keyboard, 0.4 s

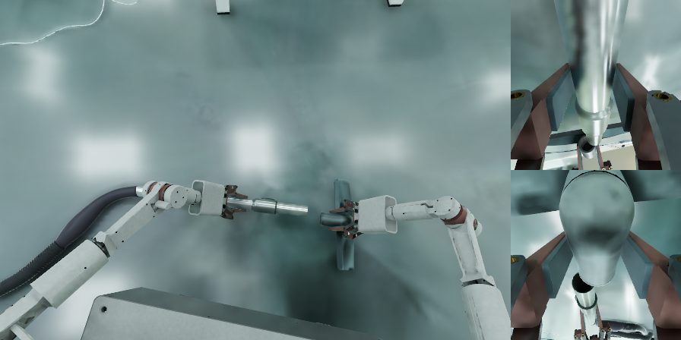R 247 848 124, -45 89 5, -12 -1 -99, 40. L -24 871 178, 58 81 9, 12 -19 98, 33. Base. Camera 934, 2 95 31, 100 -2 0

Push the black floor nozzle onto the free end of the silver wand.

R> a5 f2 w5 e2 j2 x40 L> r4 s6 e1 l1 x33
